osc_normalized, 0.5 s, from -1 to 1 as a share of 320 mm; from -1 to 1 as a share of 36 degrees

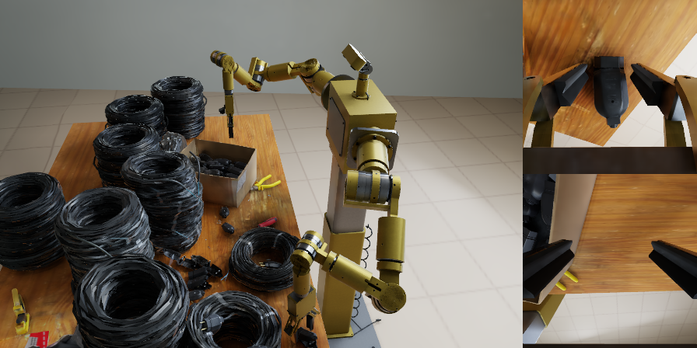R 429 -470 189, -1 -1 -100, -4 -100 1, 91. L 255 613 22, -7 -8 -99, -84 -54 10, 59. Camera 492 1559 1326, -9 -82 -56, -99 11 0

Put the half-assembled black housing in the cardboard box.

[0.000, 0.000, 0.000, 0.000, 0.000, 0.000, -1.00, 0.000, -0.003, -0.016, 0.000, 0.000, 0.000, -0.32]
